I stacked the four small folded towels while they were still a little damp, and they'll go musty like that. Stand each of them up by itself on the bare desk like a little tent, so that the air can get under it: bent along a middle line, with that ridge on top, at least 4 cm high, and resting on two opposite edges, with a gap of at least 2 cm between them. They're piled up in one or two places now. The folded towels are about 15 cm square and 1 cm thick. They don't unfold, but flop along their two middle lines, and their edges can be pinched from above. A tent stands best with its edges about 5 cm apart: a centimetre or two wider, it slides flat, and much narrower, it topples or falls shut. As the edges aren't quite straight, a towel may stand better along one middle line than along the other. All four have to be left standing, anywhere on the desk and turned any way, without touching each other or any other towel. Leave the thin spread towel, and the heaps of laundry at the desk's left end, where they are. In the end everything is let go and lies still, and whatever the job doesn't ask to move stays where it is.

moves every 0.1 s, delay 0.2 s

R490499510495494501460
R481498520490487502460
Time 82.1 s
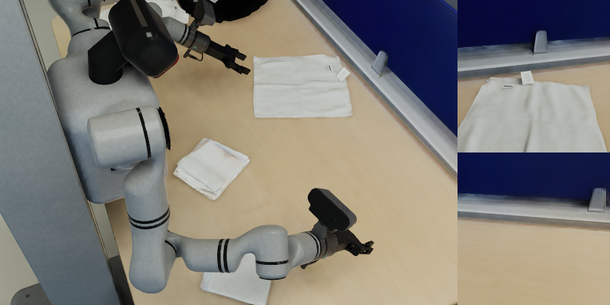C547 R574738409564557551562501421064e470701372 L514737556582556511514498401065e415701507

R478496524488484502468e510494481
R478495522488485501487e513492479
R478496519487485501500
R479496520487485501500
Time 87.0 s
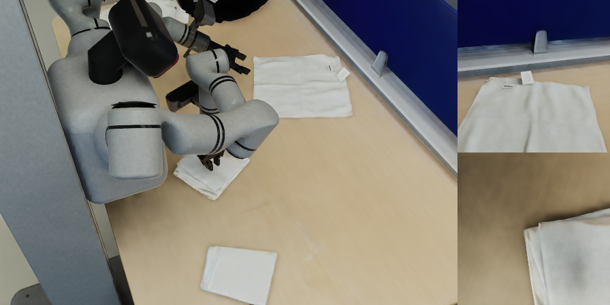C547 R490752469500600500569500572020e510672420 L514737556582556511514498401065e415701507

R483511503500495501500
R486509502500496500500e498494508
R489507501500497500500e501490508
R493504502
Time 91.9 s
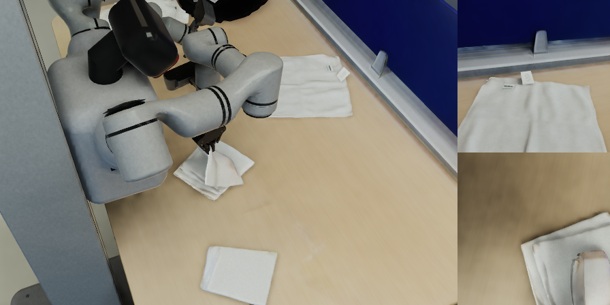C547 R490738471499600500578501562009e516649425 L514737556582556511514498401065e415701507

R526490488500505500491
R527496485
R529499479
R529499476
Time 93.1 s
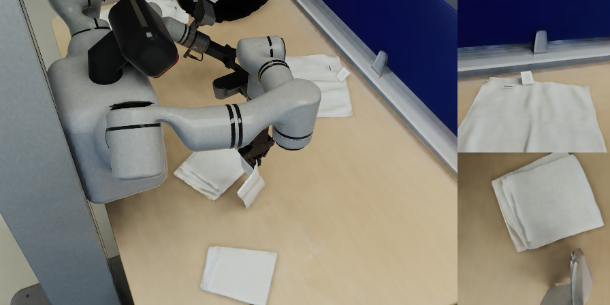C547 R519731450499600500583501556009e528644399 L514737556582556511514498401065e415701507

R525499472
R525499472e500503470
R516500481e499505481
R516501480
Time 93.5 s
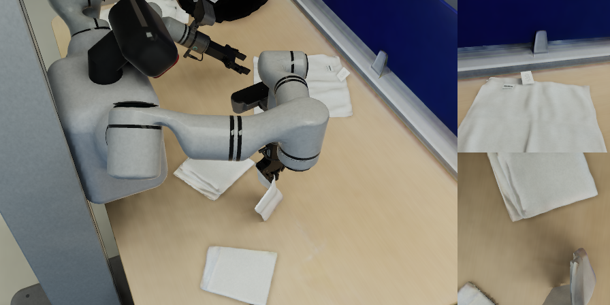C547 R528730440499600500583501556009e530643388 L514737556582556511514498401065e415701507

R521499476
R526499471
R517499481
R517500482
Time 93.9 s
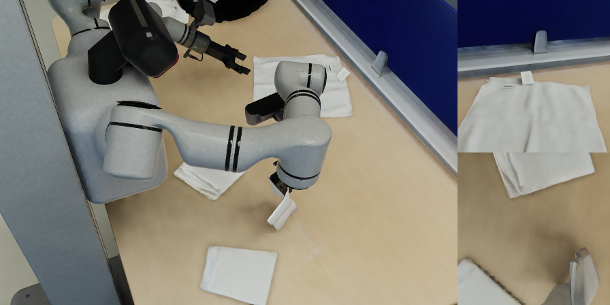C547 R536731431499600500582501557009e529644379 L514737556582556511514498401065e415701507

R521500478
R526500472
R526499473
R527499474
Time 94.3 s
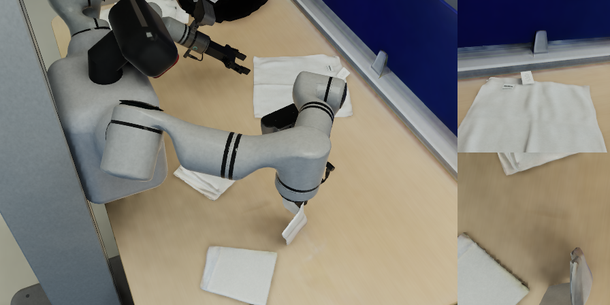C547 R544731422499600500582501557009e528643373 L514737556582556511514498401065e415701507

R523499477
R524499478
R527499478
R521499484
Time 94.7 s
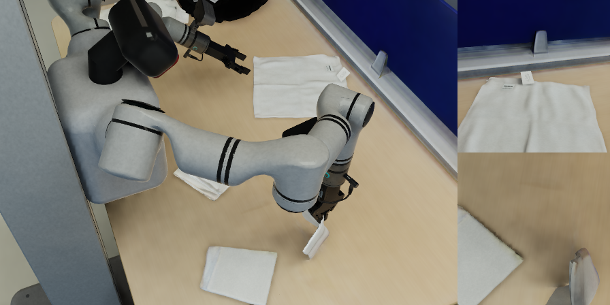C547 R554731412499600500583501556009e527642368 L514737556582556511514498401065e415701507

R520500488e501505503
R524500488e502506508
R524501492
R522500500
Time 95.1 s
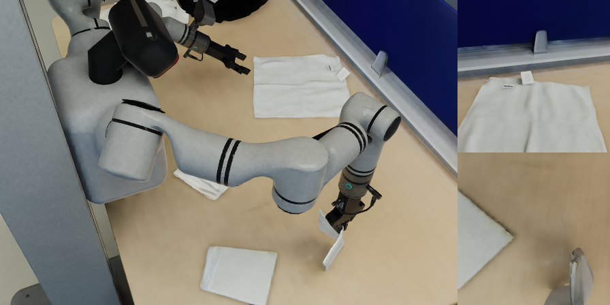C547 R564730405499600500583501556009e527643369 L514737556582556511514498401065e415701507

R521508509501500498491
R520517512502501496491
R518525515503500496491
R516528514502500497491
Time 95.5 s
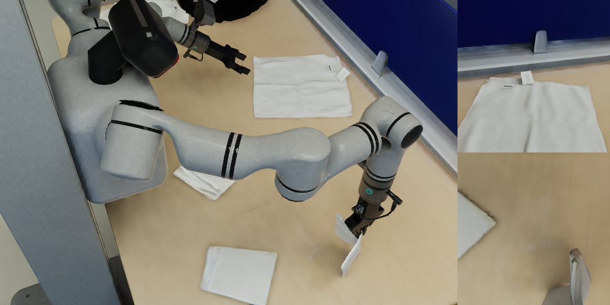C547 R573733405501600501583499555009e528645376 L514737556582556511514498401065e415701507

R513525513
R512519513502499498491
R511514512502500497491e499510515
R509511510502500497491
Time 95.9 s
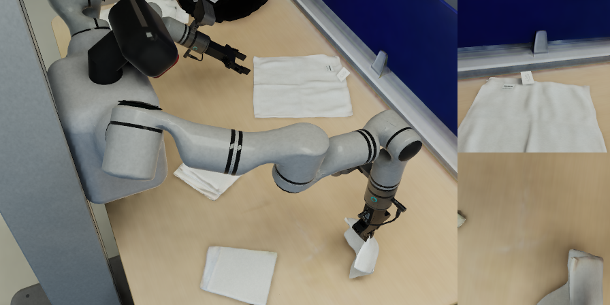C547 R580742409505600503583494555009e529651384 L514737556582556511514498401065e415701507

R507509508
R506507506501500499491
R505505507
R504505507501500499491
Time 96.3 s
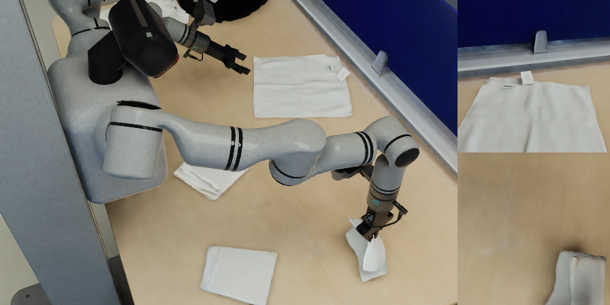C547 R584747412509600505583490555009e528654390 L514737556582556511514498401065e415701507

R504505507501500498491e499503506
R504505506e499503505
R505505503501500499491
R503502503
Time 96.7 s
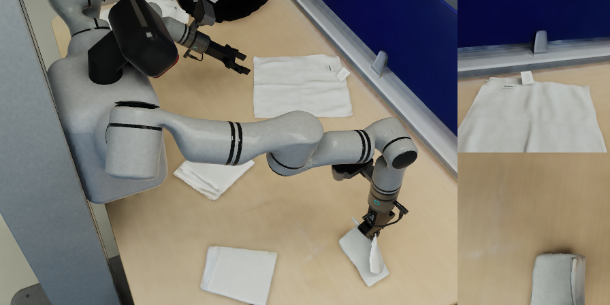C547 R585749414510599506583488555009e527655395 L514737556582556511514498401065e415701507

R501500503
R500500503
R500500502
R501500502
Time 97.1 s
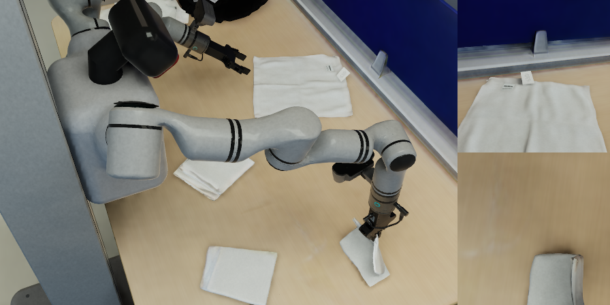C547 R586750414511599507583487555009e527655398 L514737556582556511514498401065e415701507

hold
hold
hold
R498491500502502500491
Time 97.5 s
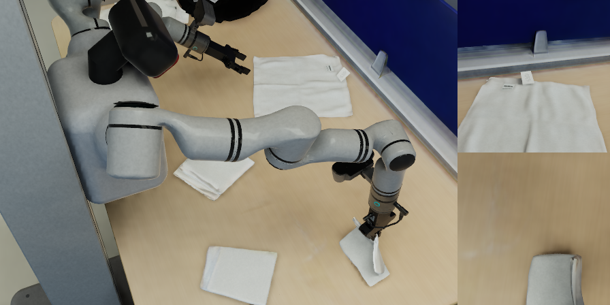C547 R586750415512599507583486555009e527655398 L514737556582556511514498401065e415701507

R494484496502503497491
R491471490503505493491e500493402
R479474476502506491491e491491396
R473476468502508490491e482488407
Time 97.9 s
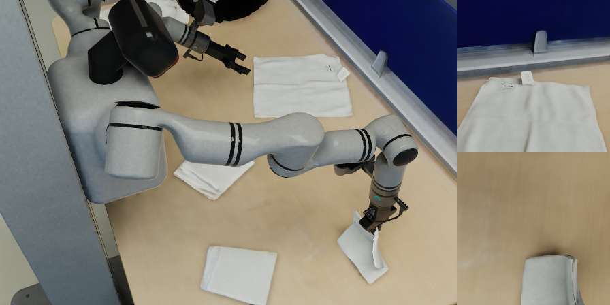C547 R586746418513599510584484552009e527654390 L514737556582556511514498401065e415701507

R468488469505505487491e472493415
R472499472505501486491e467498431
R478506476504500489491
R491503487502500494491
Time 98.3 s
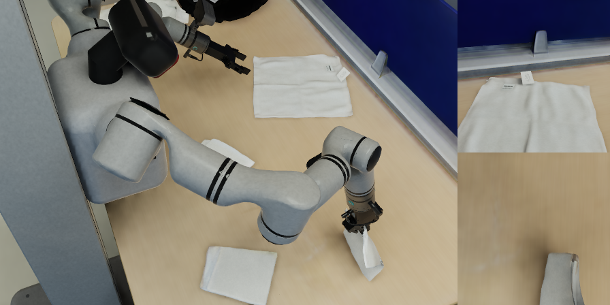C547 R576740411528595516584468544009e521652359 L514737556582556511514498401065e415701507

R493505491501500496491
R493506494502500495491
R490509492502500495491
R493507492502500496491
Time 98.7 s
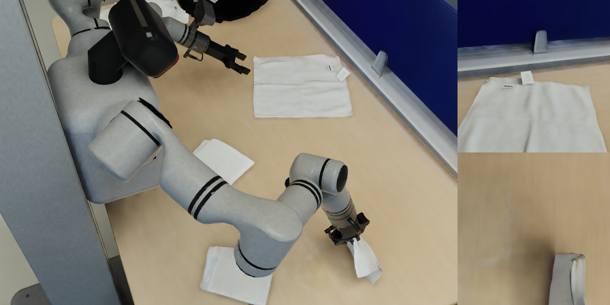C547 R571741407537591520580458542009e514653347 L514737556582556511514498401065e415701507

R494506495501500497491
R495505496501501497491
R494505498502500497491
R494505497502500497491
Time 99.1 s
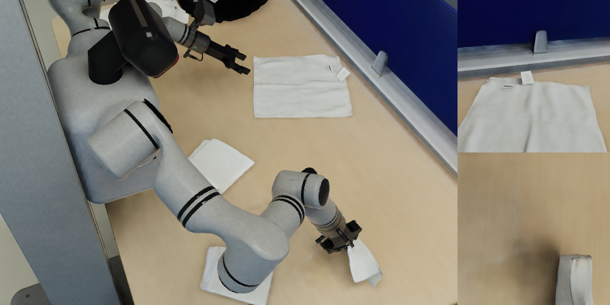C547 R569744404542588522578452541009e508656343 L514737556582556511514498401065e415701507

R494505497
R496503498
R498501499
hold
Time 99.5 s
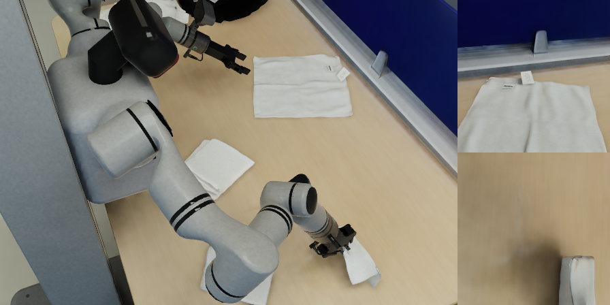C547 R567746403545586523576449540009e505658340 L514737556582556511514498401065e415701507

hold
R498515500503503494491
R496528501505507489491
R490528502504505493491
